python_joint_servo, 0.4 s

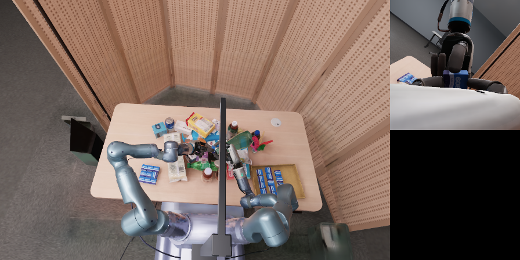R joints 34 -109 12 -76 -88 85 38, 390 -38 294, -3 99 10, 79 -4 62, 31, tips -26 95 111, -45 125 133, -46 75 91, -54 66 71, -70 68 55. L joints -66 -70 -46 -107 -63 46 29, 391 -26 292, 3 -99 -11, 61 11 -78, 33, tips -4 93 118, 12 124 139, 18 75 88, 38 80 89, 57 85 83. Camera -96 35 1308, 51 3 -86, 7 -100 1
right.servo_j([0.592, -1.901, 0.207, -1.329, -1.543, 1.491, 0.658])
right.gripper.move(0.031)
right.move_thumb(-0.026, 0.095, 0.111)
right.move_index(-0.045, 0.125, 0.133)
right.move_middle(-0.046, 0.075, 0.091)
right.move_ring(-0.054, 0.066, 0.071)
right.move_little(-0.070, 0.068, 0.055)
left.servo_j([-1.149, -1.229, -0.799, -1.860, -1.094, 0.804, 0.500])
left.gripper.move(0.033)
left.move_thumb(-0.004, 0.093, 0.118)
left.move_index(0.012, 0.124, 0.139)
left.move_middle(0.018, 0.075, 0.088)
left.move_ring(0.038, 0.080, 0.089)
left.move_little(0.057, 0.085, 0.083)

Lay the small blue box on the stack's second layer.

right.servo_j([0.592, -1.901, 0.207, -1.332, -1.541, 1.491, 0.655])
right.gripper.move(0.050)
left.gripper.move(0.012)
left.move_thumb(-0.004, 0.093, 0.119)
left.move_index(0.012, 0.125, 0.139)
